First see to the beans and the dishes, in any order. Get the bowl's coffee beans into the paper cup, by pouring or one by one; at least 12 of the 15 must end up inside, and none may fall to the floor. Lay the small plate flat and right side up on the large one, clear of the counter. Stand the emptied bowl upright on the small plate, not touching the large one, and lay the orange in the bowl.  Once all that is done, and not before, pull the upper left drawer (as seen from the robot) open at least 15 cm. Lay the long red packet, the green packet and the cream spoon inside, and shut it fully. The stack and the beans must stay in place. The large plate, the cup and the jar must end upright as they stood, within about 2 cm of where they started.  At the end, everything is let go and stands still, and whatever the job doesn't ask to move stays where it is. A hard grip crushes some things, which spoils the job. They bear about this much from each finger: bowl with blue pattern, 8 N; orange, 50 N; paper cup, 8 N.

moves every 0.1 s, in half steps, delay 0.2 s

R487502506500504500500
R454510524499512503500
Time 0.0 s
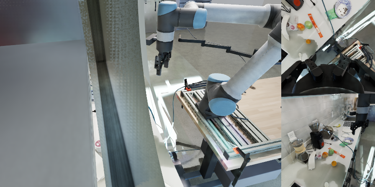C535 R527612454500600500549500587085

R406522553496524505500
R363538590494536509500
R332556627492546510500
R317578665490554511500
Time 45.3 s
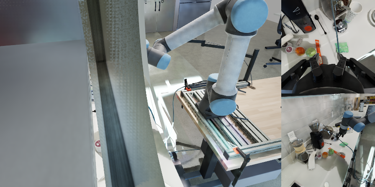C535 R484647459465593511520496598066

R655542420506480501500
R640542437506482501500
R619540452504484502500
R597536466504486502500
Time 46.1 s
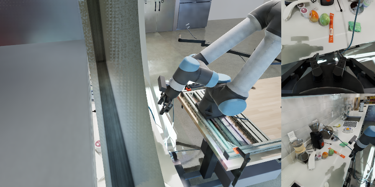C535 R527659439461592508499491600066

hold
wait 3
R500508496
R498520482502496499500
R498540463502494499500
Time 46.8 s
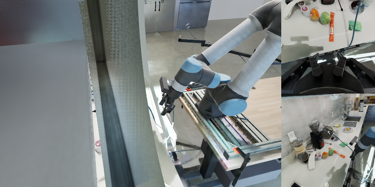C535 R527660438461592508499490600066

R501560445503490501500
R509578431501488502500
R520590422503484501500
R535598420503484501500
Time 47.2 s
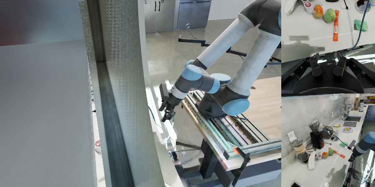C535 R527669430460591507493489599066

R550598422504484502500
R560594430502486503500
R565584441502486503500
R561570455502488503500
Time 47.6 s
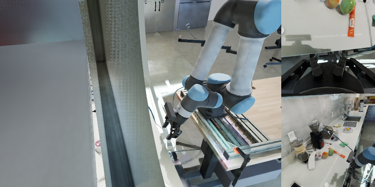C535 R535686415458591505483487598066

R553554467502490503500
R533534482
R516516492
R504504500
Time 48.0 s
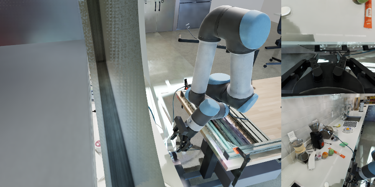C535 R544697408456590503477486596066

hold
hold
hold
R494510501500500500460
R487520501500500500460
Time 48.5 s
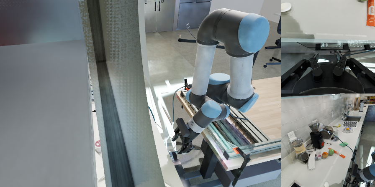C535 R545697408456590503477486596066

R481528500500500500460
R483524499500500500460
R483524499500500500466
R480524498499500498476
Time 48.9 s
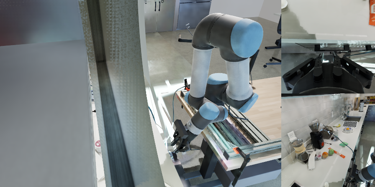C535 R543701409456590503477486596024

R477526498499500498491
R480522498
R483524499
R482524497
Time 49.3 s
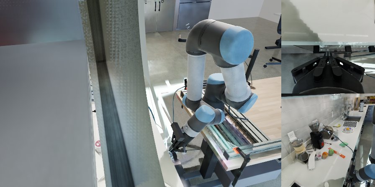C535 R540705408456590503477486596001

R479528497
R480522498
R483524499
R485526498
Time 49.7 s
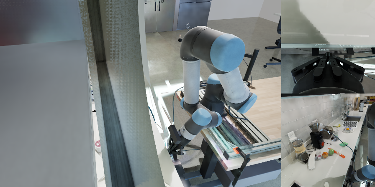C535 R536710408456590503477486596001

R483530496
R486524497
R488524496
R491528496
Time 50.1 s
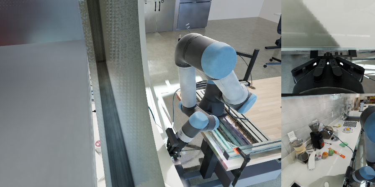C535 R534714408456590503477486596001

R493522497
R494518499
R496518498
R497520499
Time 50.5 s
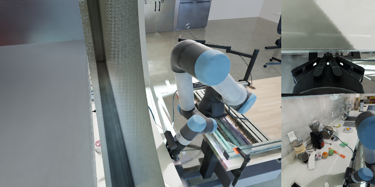C535 R533718408456590503477486596001

R499514498
R502508499
R504506500
R508504502
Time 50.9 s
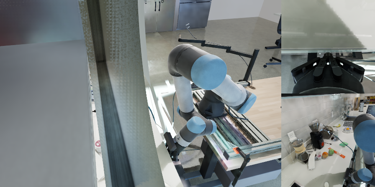C535 R532720407456590503477486596001

R508504502
R511504503
R511504503
R514502503502500496499
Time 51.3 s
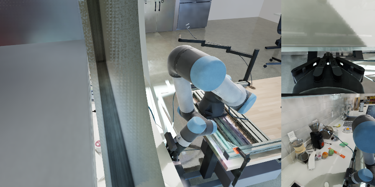C535 R533721408456590502477486596001

R515502502
R519502505501500494499
R522504505
R529504508501500494499
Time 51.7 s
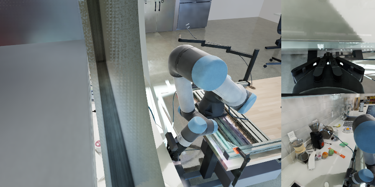C535 R535721408457590503477486596001

R533502508504502495499
R536502508505502492499
R536502508504502495499
R533502508504500495499
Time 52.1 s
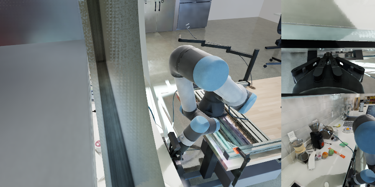C535 R540721409460591505477485596001

R533500508
R533500508503500493499
R535502507503500493499
R535502507503502493499
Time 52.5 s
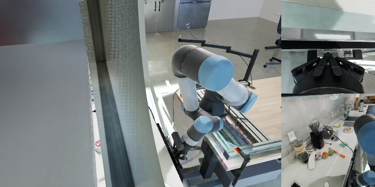C535 R546721411462592507477484596001

R532502506504502495499
R533500508504502495499
R533500508504500495499
R536500508504500495499
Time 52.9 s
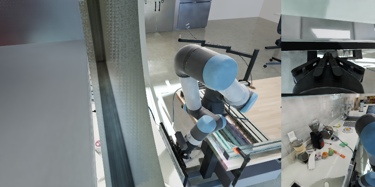C535 R551721412465593509478482596001

R535500507504500495499
R532500506
R532500506502502496499
R533500508503502493499
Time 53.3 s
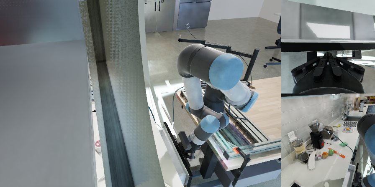C535 R557721413467594511477481595001

R536500508503502493499
R534500509503500493499
R532502506
R532502506504500495499
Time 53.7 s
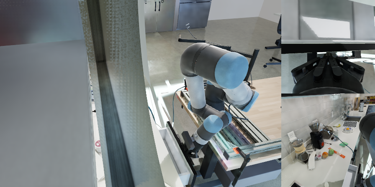C535 R563721415471595513477480595001

R533502508504502495499
R536500508504502495499
R536500508504502495499
R532500506
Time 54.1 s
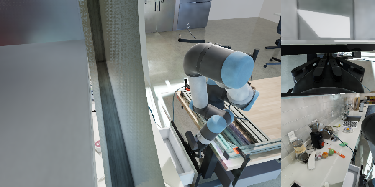C535 R568721416473595516478478595001

R530500507504500495499
R531500509503500493499
R536500508503502493499
R536500508504502495499
